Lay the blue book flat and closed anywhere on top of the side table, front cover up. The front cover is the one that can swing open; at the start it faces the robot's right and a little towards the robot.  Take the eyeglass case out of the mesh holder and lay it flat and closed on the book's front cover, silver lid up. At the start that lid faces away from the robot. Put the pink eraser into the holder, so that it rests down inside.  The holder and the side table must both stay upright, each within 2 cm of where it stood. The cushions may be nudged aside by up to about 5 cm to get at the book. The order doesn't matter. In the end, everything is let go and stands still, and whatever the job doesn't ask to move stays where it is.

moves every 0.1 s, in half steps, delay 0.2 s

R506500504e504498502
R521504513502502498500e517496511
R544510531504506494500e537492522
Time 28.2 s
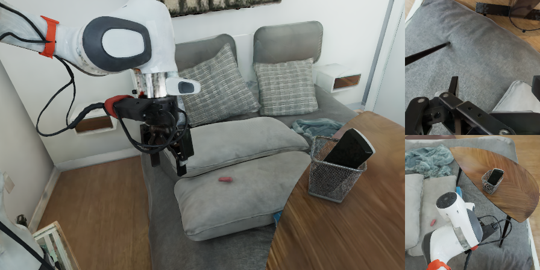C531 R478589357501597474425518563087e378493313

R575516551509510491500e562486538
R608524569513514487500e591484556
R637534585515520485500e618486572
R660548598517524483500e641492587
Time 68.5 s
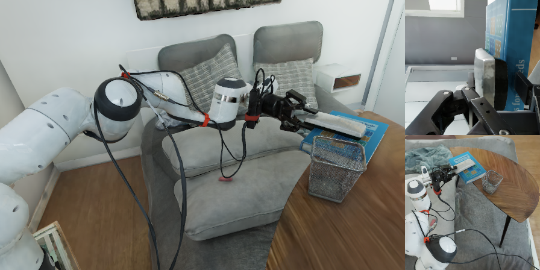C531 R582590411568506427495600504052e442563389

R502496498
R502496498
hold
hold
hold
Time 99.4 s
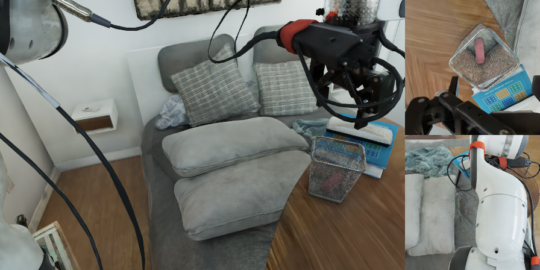C531 R563557351512599509467495594087e436504336

hold
hold
hold
hold
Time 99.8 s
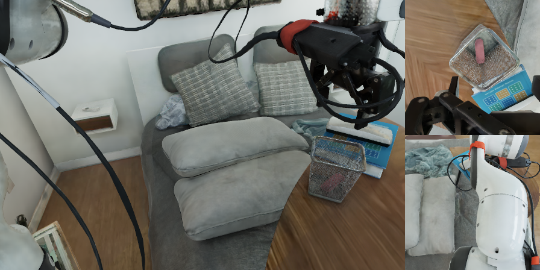C531 R563557351512599510467495594087e436504336

hold
hold
hold
hold
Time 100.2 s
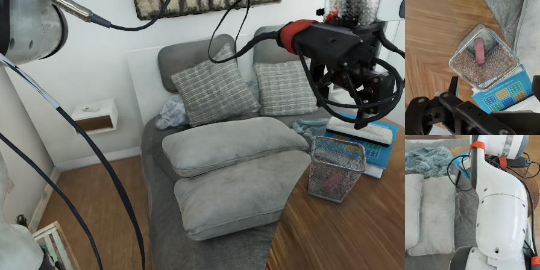C531 R563557351512599510467495594087e436504336

hold
hold
hold
hold
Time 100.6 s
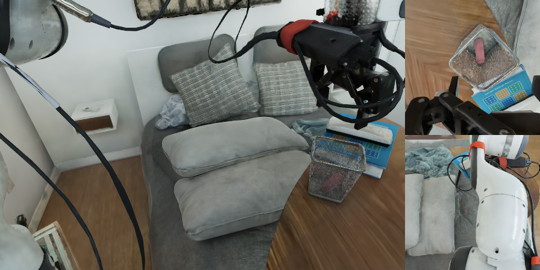C531 R563557351512599510467495594087e436504336

done
